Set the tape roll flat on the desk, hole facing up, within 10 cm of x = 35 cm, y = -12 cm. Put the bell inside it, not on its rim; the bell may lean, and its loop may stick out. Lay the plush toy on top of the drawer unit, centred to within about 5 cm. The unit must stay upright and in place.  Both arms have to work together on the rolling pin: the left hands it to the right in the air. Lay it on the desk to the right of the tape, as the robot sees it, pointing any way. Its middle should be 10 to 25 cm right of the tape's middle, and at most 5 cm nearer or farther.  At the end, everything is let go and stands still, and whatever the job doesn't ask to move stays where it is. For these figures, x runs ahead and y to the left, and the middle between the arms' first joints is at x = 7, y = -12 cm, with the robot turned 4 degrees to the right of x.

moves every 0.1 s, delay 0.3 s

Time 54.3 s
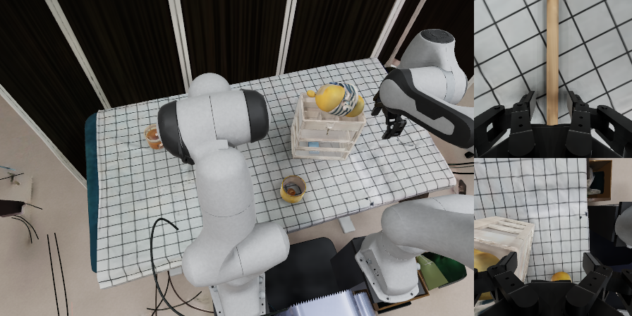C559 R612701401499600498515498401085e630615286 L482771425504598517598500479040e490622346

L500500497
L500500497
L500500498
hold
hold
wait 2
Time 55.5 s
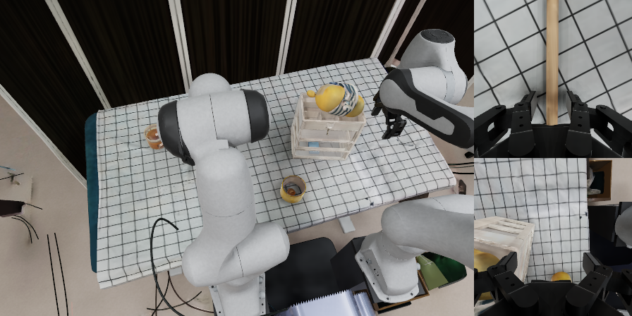C559 R612701401499600498515498401085e630615286 L482771424504598517598500479022e490622346

L501498500500500500486
L500484499500500500486
L500470498
L500457493
L501448487
L502446477499506500490
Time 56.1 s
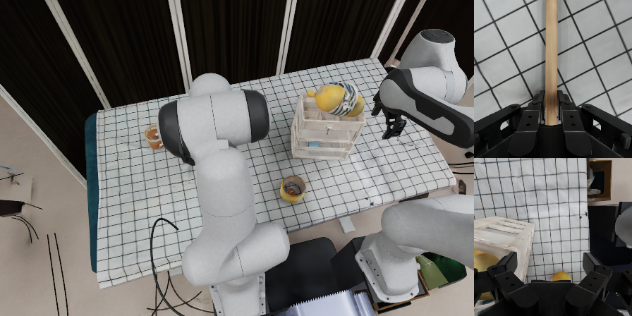C559 R612701401499600498515498401085e630615286 L482770425503598518598500479014e491621343

L503447469498512500490
L503453462498515500490
L502457458499516500490
L501460456499516500490
L501462455499516500490
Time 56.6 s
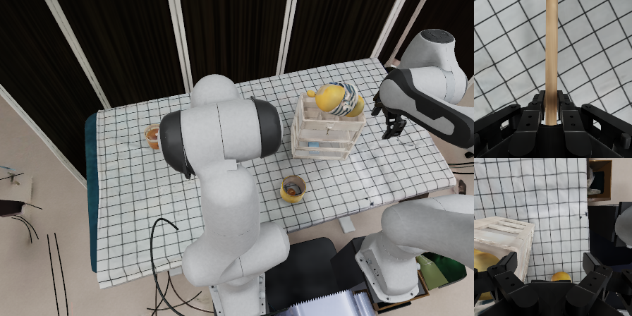C559 R612701401499600498515498401085e630615286 L482755421505598517596500472014e495614331

L504462456499515500490
L506462457499515501490
L509461458500515501490
L511461458500516501490
L515462459500516500490
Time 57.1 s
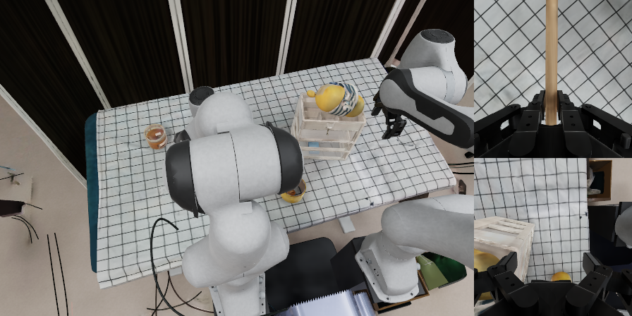C559 R612701401499600498515498401085e630615286 L484742408509598515588499453014e501608311

L519463460500516500490
L524464463500516500490
L527466464501516501490
R495494490500499502465 L529467466501516501490
R490488479499498504465 L530469467501516501490
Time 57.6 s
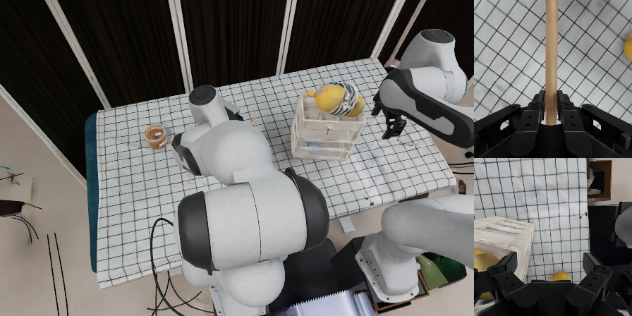C559 R612701401499600498515498401085e630616285 L490729395512598513577499436014e507608288

R483482470500498506468 L533471470500517501490
R476477465501497509484 L534473473500517501490
R468477465502496510500 L537477477500517501490
R464480466502496510500 L539480480500517501490
R459487472501496510500 L542484485500516502490
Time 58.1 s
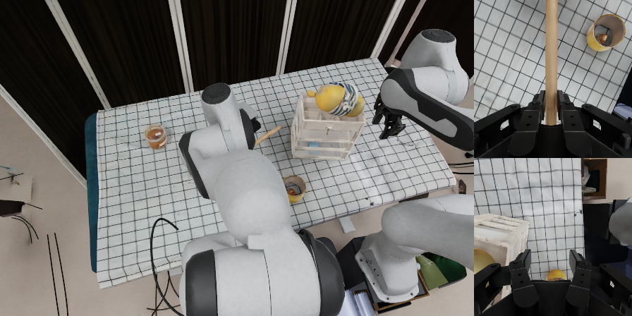C559 R611700397498600495515495401050e632617283 L502718385515598510561499421014e510614269

R455492477501497510500 L544487488500516502490
R453499487500498509500 L545491493500516502490
R452504494500498509500 L545492498499515502490
R454510504500498509500 L545493502499515502490
R456515512500498509500 L546494506499515501490
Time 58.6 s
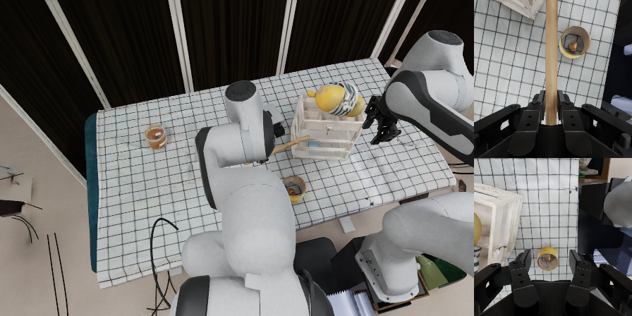C559 R598693388487599495521498402050e636622275 L519713380517598508542500409014e507618259

R458523515499499507500 L533496508498511501490
R459529515498499506500 L519498509497506501490
R463532510497500503500 L507499509497502501490
R468532506498500502500 L501500509
R473528502 L500499507
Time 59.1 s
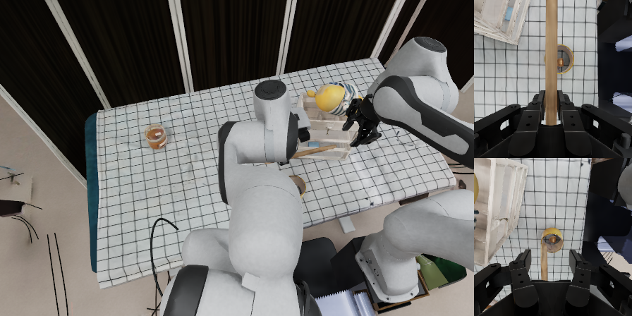C559 R584696388477597495524501403050e639621279 L535711378518598506525502403014e504617260

R480519501 L500498507
R483515500 L499498507
R485512500 L498499505e509498506
R485512501 L497500503e509499503
R485512501 L498500500
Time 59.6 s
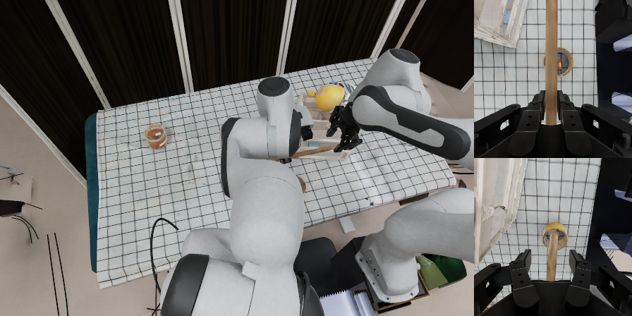C559 R575707389477597493526500403050e637616287 L536711380518598505524500403014e504616263

R486512501 L499500498
R486512501 L501499497
R486512501 L501499497
R486511501 L501499498
R488509501 L500499498
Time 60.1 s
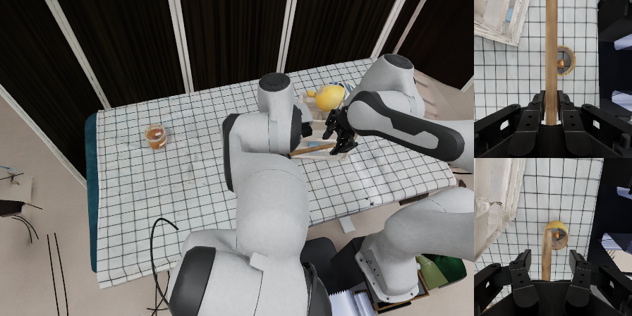C559 R573709389476597494526500403050e637615288 L535711381516599504524500403014e506615265

R490506501
R491505502
R491504502
R491503502
R491504502
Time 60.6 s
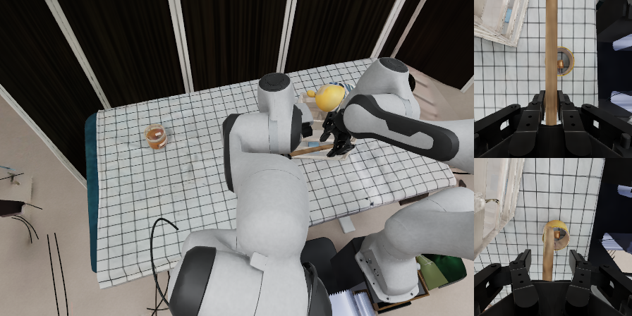C559 R572711389476597494526500403050e636614289 L536711381517598503524499403014e506615265

R493504501
R495503501
R498501501
hold
R500498501
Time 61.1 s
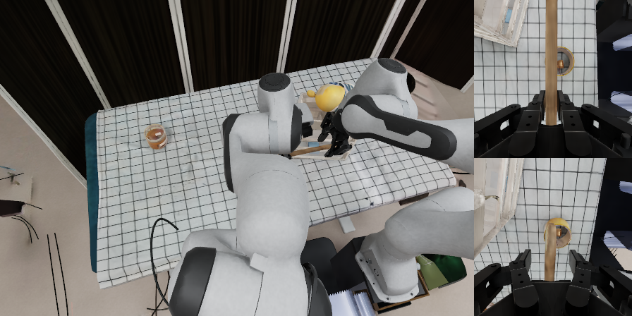C559 R570712389475597494525500403050e636614290 L536711381517598503524499403014e506615265

R500497501 L499502499
R500497500 L499502499
R500498500 L499502499
R500498500
hold
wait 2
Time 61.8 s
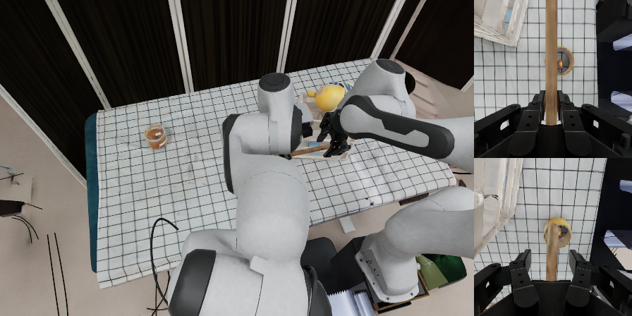C559 R569713389475597494524500403050e635614291 L536711380517598504524499403014e506615264

R501499499499500500460
R501499499499500500460
R501499499499500500460
R501499499499500500469
R501499500500500500484
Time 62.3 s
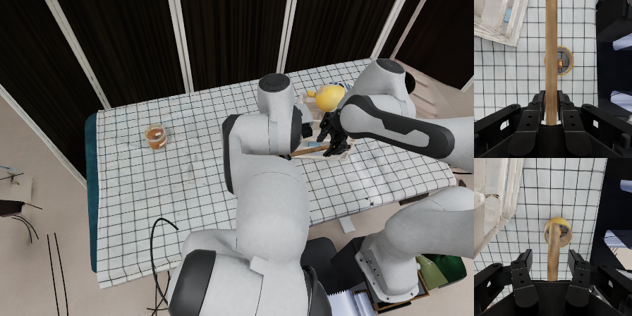C559 R569713389475597494524500403039e635614291 L536711380517599504524499403014e506615264

R501499500500500500486
R501499500500500500486
R501499500500500500486
L501500500500500500531
L501500500500500500531
L494488498500500500540
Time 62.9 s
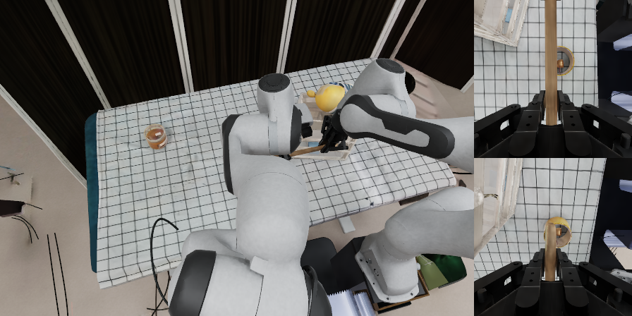C559 R569713389475597493525500403014e635614291 L536711380517598504524500403014e506615264

L488477497500500500540
R512501495 L480464495500500500540
R522501489 L474455495500500501535
R525501488 L474458497500501502523
R534501485 L471458497500501502511
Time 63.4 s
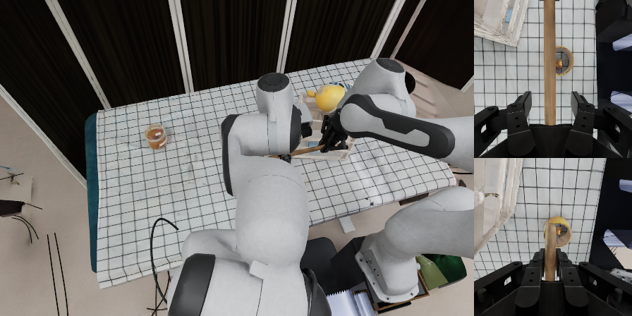C559 R569712389475597493525499403014e636614290 L535708379518598504524499403062e506617261

R540502483503498499490 L469459496
R538503485504498499490 L471466497
R543505486505498499490 L470464497
R547507488505497498490 L468463496499500503500
R552510491504497498490 L474472498498500503500
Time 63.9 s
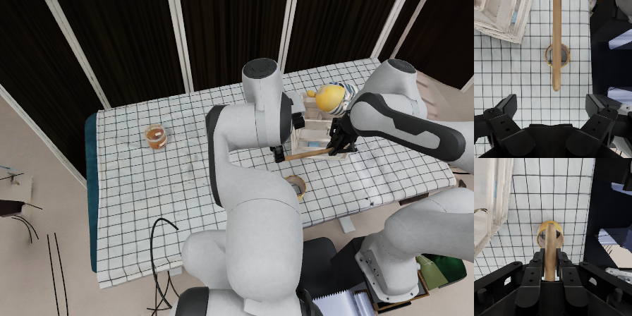C559 R576712386474596490522496403014e637616286 L528695377519598505524500403085e506621255

R555511494504497498490 L480481500499499503500
R554515498504498499490e491515476 L486490501498499503500
R552518501504498499490 L489495501498500503500
R548525503503497498490 L489496501498500503500
R544530505503497497490 L489496501498500503500
